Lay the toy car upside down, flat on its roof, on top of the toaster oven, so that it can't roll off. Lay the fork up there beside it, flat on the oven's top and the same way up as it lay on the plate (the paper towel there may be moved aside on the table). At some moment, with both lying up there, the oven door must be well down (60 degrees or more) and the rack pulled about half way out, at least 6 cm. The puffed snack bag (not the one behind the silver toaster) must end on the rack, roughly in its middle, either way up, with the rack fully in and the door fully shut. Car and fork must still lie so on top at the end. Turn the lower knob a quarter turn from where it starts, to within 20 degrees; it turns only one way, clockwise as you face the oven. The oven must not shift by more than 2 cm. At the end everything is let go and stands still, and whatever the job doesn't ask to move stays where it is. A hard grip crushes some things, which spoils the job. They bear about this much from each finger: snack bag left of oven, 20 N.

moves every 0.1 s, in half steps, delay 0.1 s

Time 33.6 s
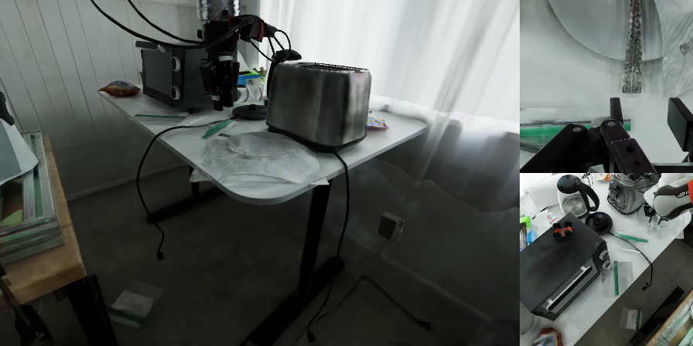C529 R481541405500600499462499408040e397401371

hold
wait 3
R502522499
R503548498
R502566496
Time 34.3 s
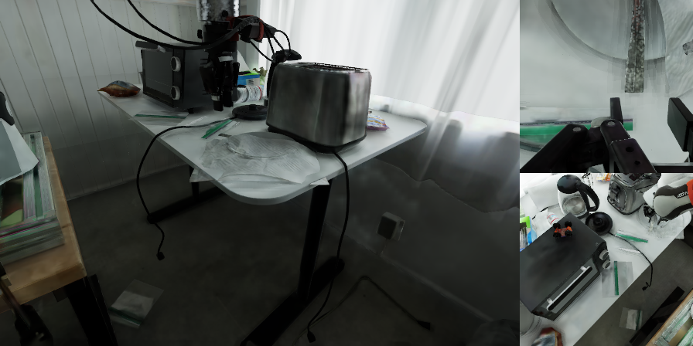C529 R481542405501600500462500408040e398401372

R502574493
R504570495
R503548498
R504538499
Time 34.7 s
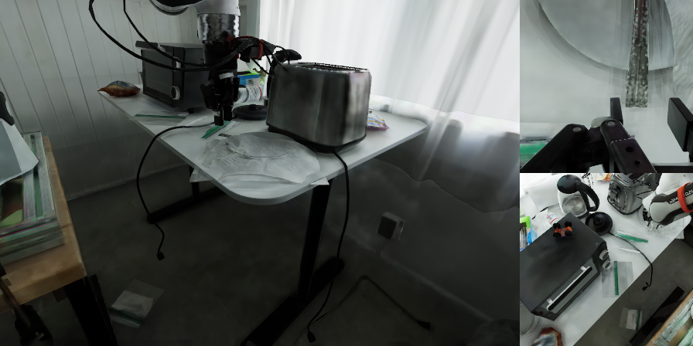C529 R481551405500600500462500408040e403404376

R506530501
R507526500
R507526500
R507526500
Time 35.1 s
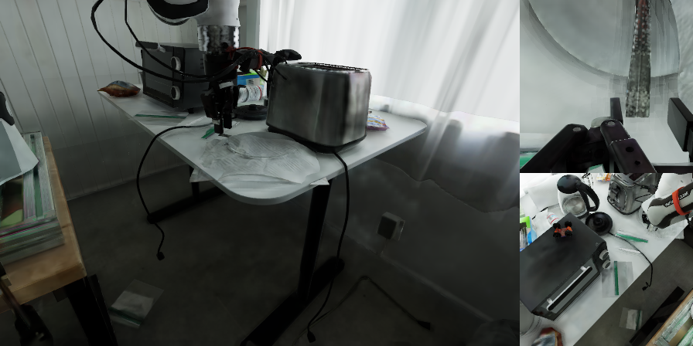C529 R481555404500600500462500408040e406405378

R508524501
R508524501
R508520504
R508514504
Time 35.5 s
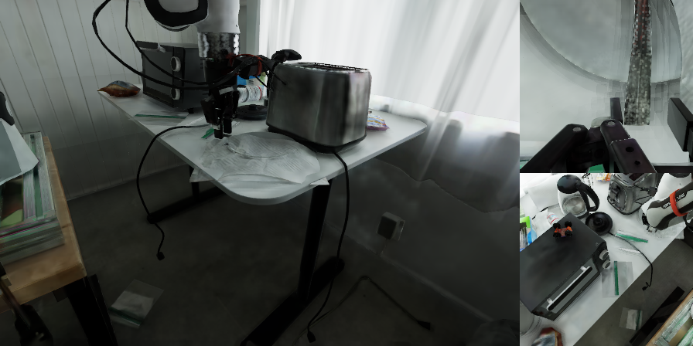C529 R481558404500600500462500408040e408406380

R508510504
R510506503
R510504503
R510504503
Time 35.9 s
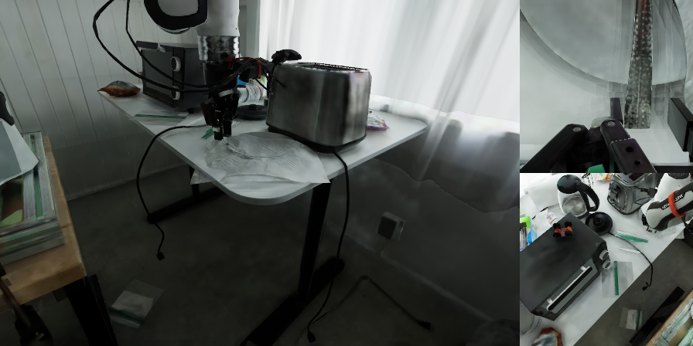C529 R481559404500600500462500408040e409407380

R509504506
R508504504
R505504504
hold
hold
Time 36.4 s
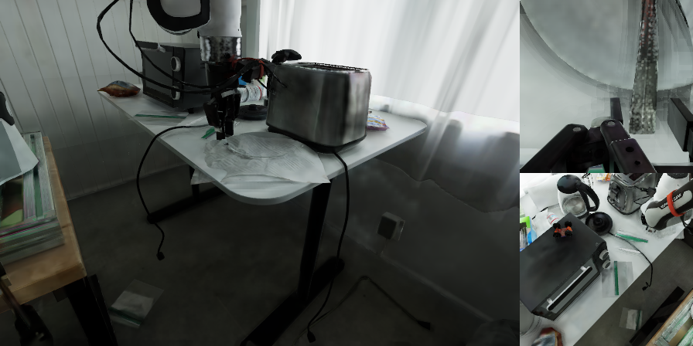C529 R482560404501600499462500408040e409407381

hold
hold
hold
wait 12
R497498500500500503460
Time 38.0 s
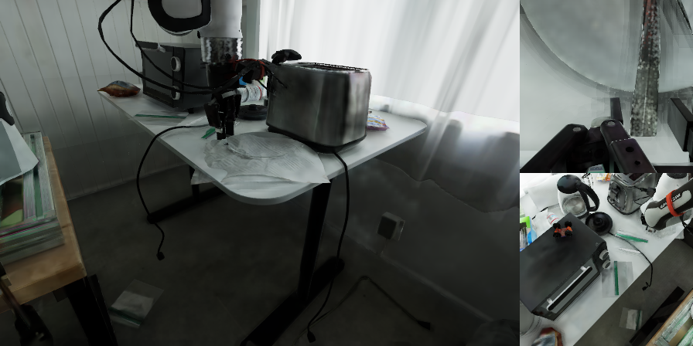C529 R482560404501600499462500407040e410408381

R497498500500500503460
R497498500501500502463
R500498500501500502472
R502498499500500500481
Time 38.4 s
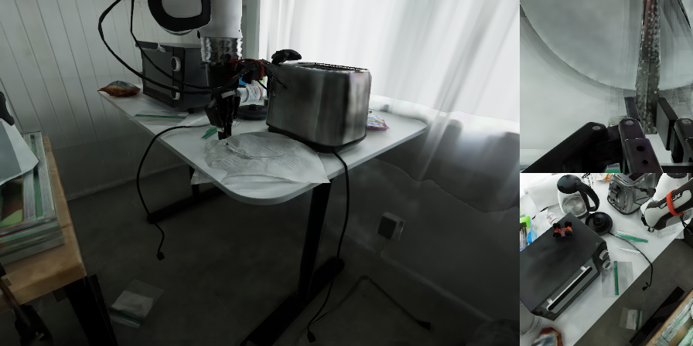C529 R482560404500600499462499408019e410408381

R502498499500500500481
R502500499500500500481
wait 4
R492490503
R483478508
R476464521
R468452531
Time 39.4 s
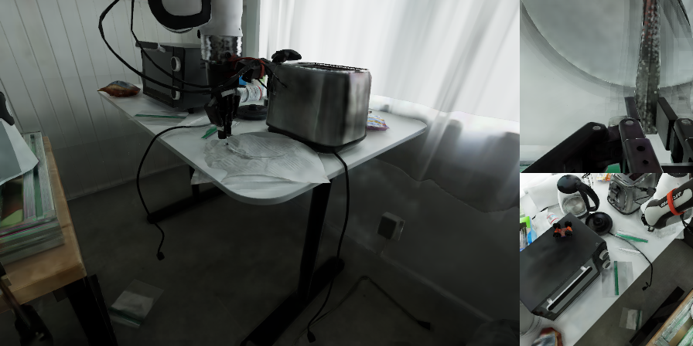C529 R481559405499600500462500407019e408407380

R464434542
R459422548497506500490
R458396551496512498490
R459376553498516497490
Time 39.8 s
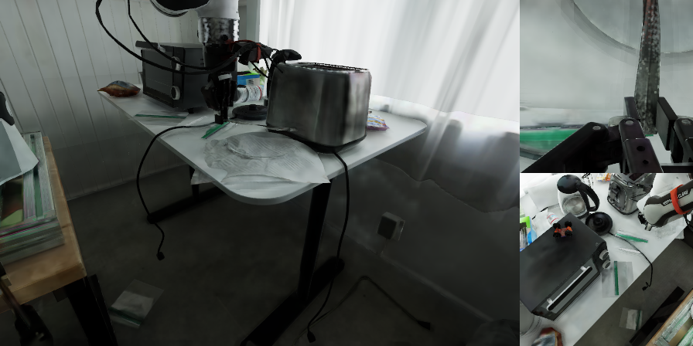C529 R478550412498600500462500407019e402404377

R462360553498518497490
R465352554498520497490
R469354556498522497490
R473362560496522495490
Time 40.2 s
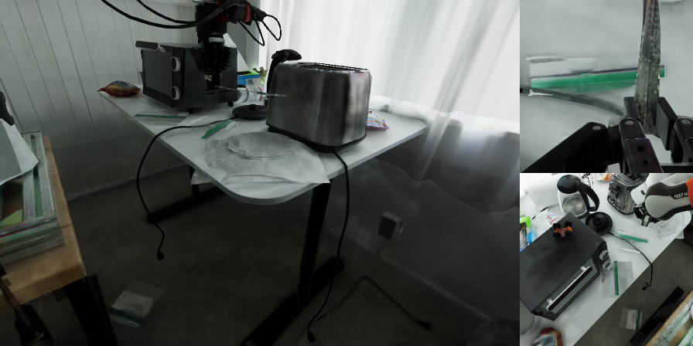C529 R473530421497600501456500410019e390399368

R473378570495522496490
R473394580495522496490
R478422584495522496490
R482444586495520496490
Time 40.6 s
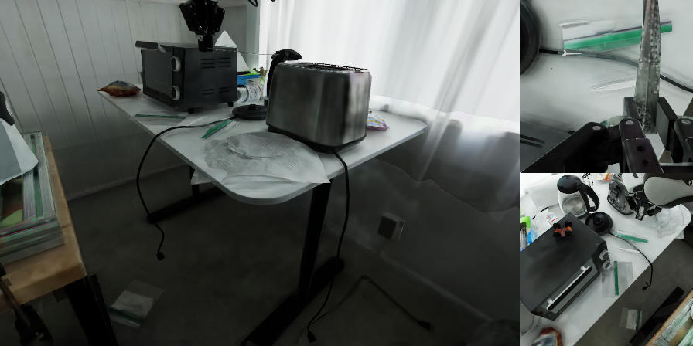C529 R468510432498600502448501414019e381398363

R485460584493520498490
R487472587494520499490
R489480593494520499490
R489486598496520498490
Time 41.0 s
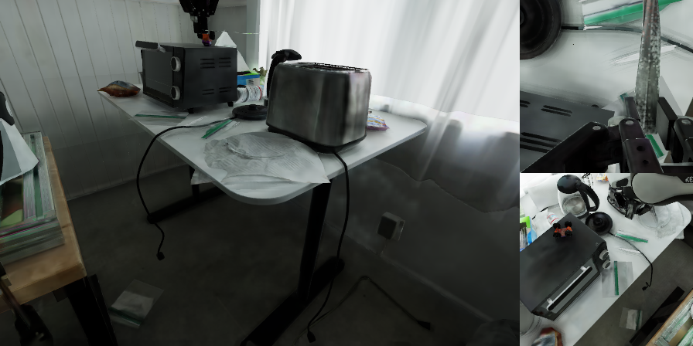C529 R463501443499600501443500418019e381398364

R496496578497516500490
R493498580497516500490
R489496583496518501490
R483492595496520501490
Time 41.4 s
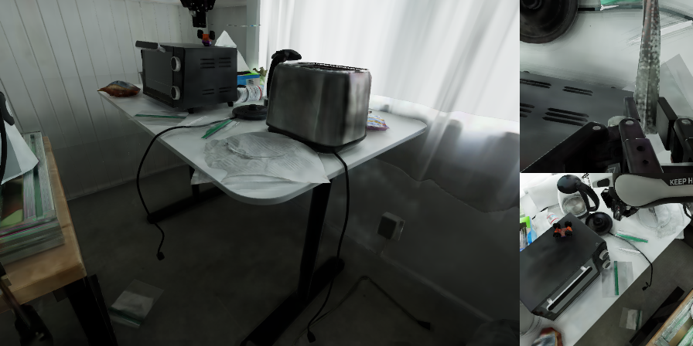C529 R460498454499600501439500421019e383398368

R487496580498516501490
R481502582498514501490
R475506584498514501490
R467506592498516501490
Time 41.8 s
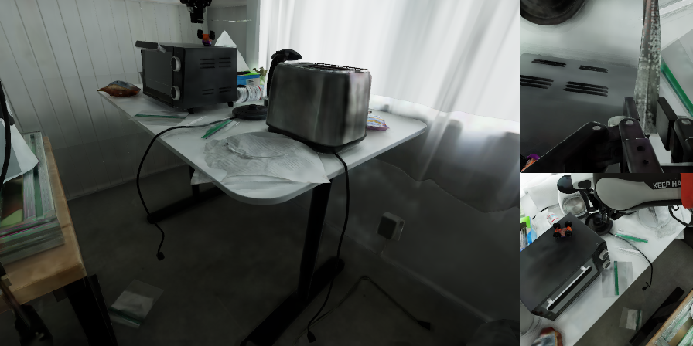C529 R457495465499600500435500424019e385399373

R473508575498514501490
R468510574498512501490
R462514573498512501490
R454516582497512500490
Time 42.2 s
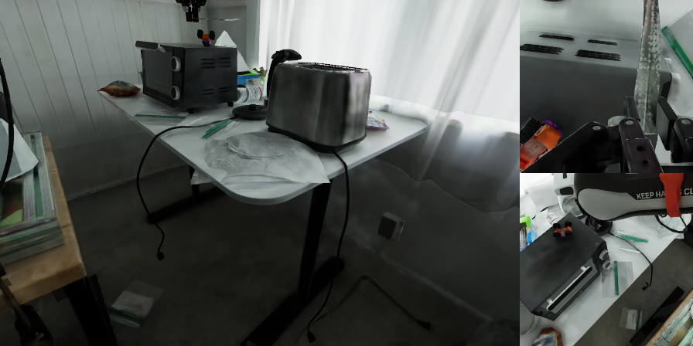C529 R451494474499600500433500426019e386400377

R461516569497512500490
R459516573497510500490
R458516574497512500490
R453518580497512500490
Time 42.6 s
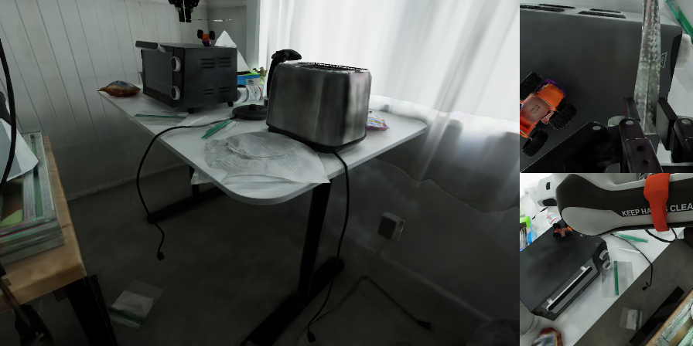C529 R443495483499600501432499427019e387401380

R463518568497510500490
R463518570497510500490
R461518574498510497490
R454518582498512497490
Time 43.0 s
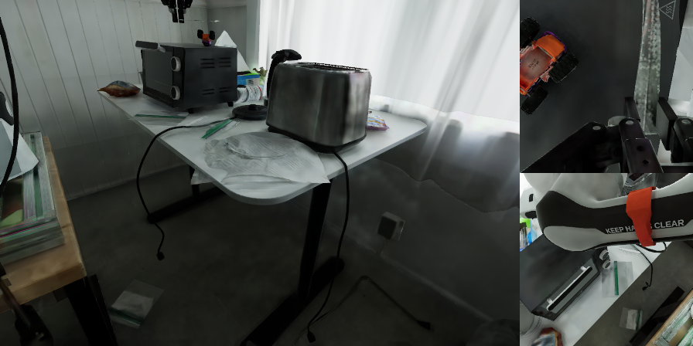C529 R435495492498600501430499428019e388402385

R464518569498510497490
R463520570496510495490
R464520572496510495490
R458520581495510494490
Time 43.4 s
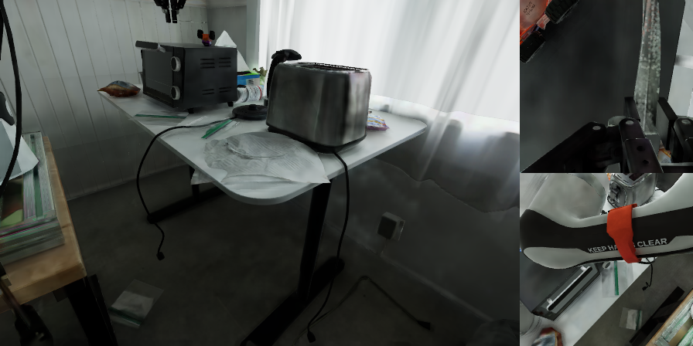C529 R427495501497600501429499429019e389404389

R470520567495510494490
R468524571495510494490
R466526575495510494490
R463528580495510494490
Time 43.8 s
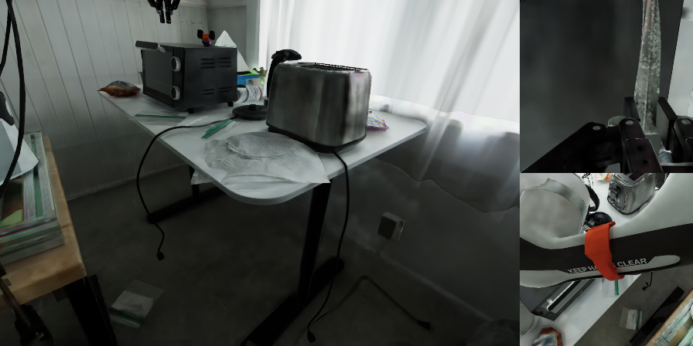C529 R419495510496600501428498431019e390406395

R458540581497508492490
R461548579497508492490
R473550565497508492490
R483554555497508492490
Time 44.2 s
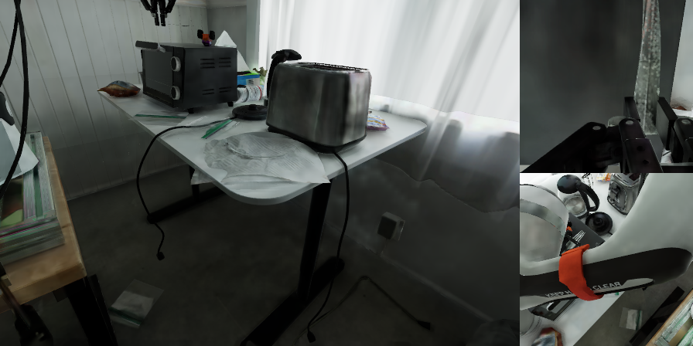C529 R411498519496600501427497431019e390409402

R493554545497508492490
R497552540498508491490
R499548536500508493490
R499544536501506492490
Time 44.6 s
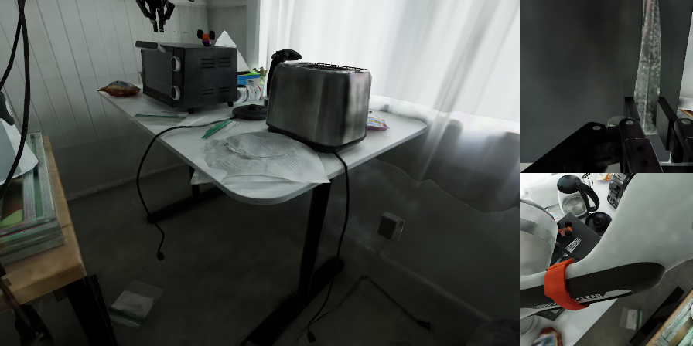C529 R408503523495600499427496432019e391413407

R501536532501506492490
R504536529501506492490
R508538527503506490490
R508540524503506490490
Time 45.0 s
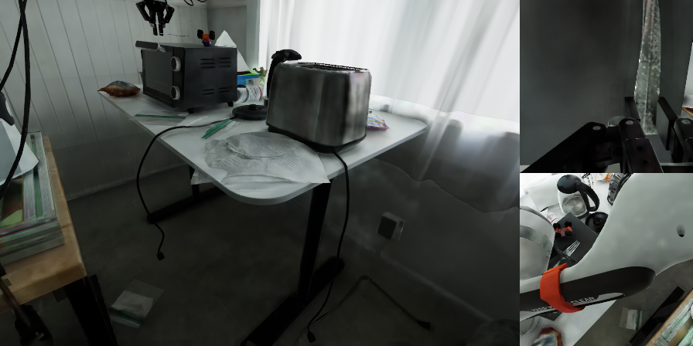C529 R407505524495600498427495432019e391414408

R510542523503506490490
R508538521503506490490
R507534520503506490490
R506530518503506490490
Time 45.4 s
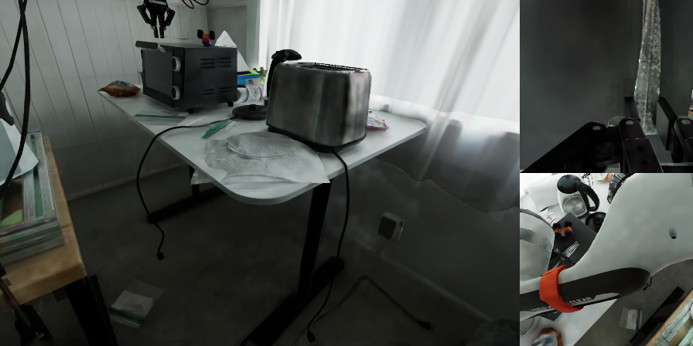C529 R407507525495600498427495432019e392415409

R508526517503506490490
R508526517503506490490
R508526517503506490490
R504524512501506492490
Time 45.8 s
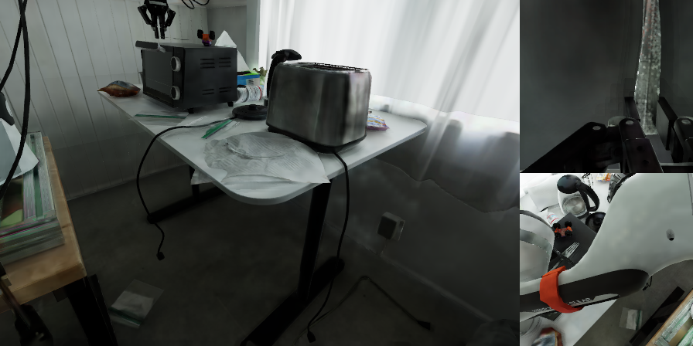C529 R408508526496600499426497432019e392415410

R503518508499504496490
R504510502
R506500501
R506496501
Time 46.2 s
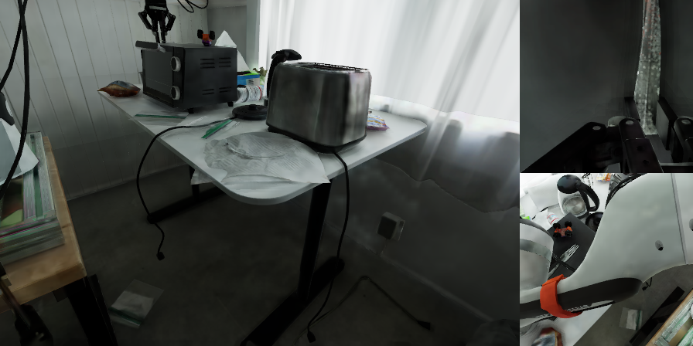C529 R408511527499600499425499434019e391416411

R503494500
R500494500
R497494500
R499496498
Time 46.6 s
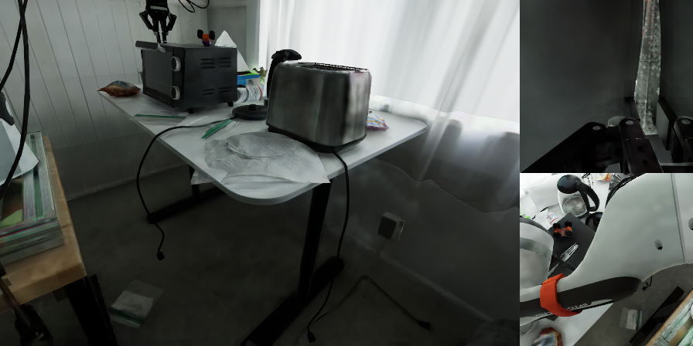C529 R408511527499600499425499434019e392416411

R499496498
R499498496
R499498496
R499498496
R499498496
R499498496
R499498496
R499498496
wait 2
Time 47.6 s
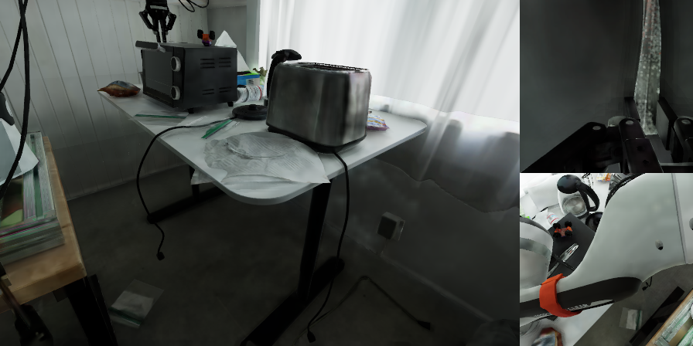C529 R408511527499600499425499434019e391416411

hold
hold
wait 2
R500502500500500500515
R500502500500500500515
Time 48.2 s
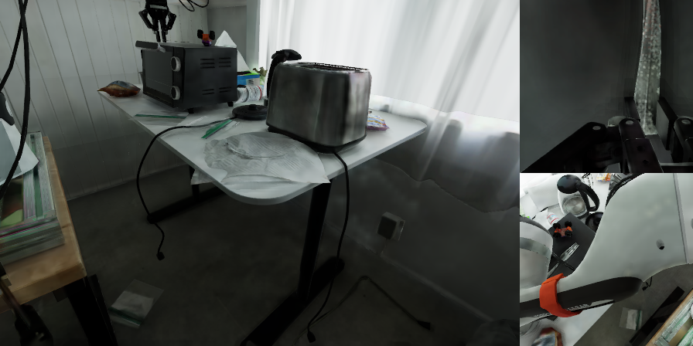C529 R408511527499600499425499434019e391416411

R500502500500500500515
R500502500500500500508
hold
hold
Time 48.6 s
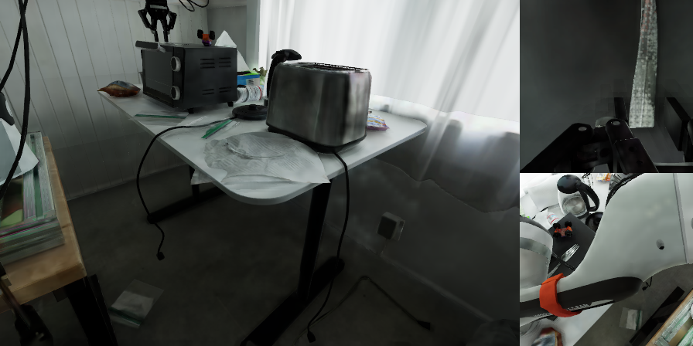C529 R408511527499600499425499434034e391416411

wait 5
R497484500
R496466498
R495450496
R492436496
R493450498
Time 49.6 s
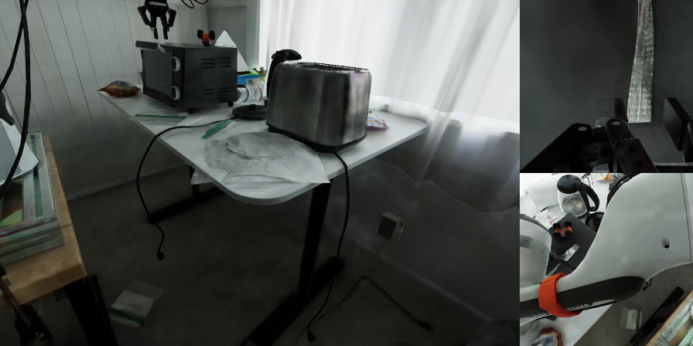C529 R408507526500600499425499434034e391415411

R493468498
R494488499
R496498501
R496500501
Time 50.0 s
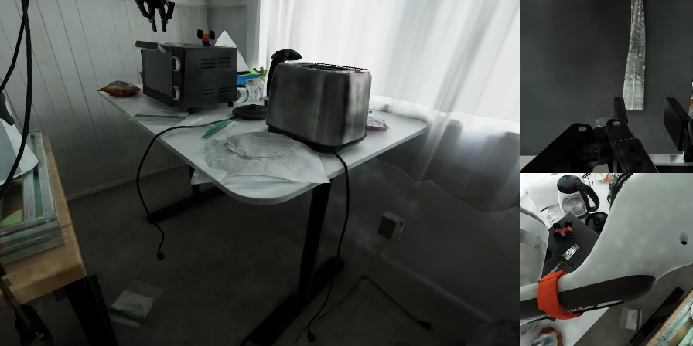C529 R408502526500600499425500434034e390414409

R494500502
R494500502
R494500502
R495500504
R497500502
hold
R496498498503500500500e500496493
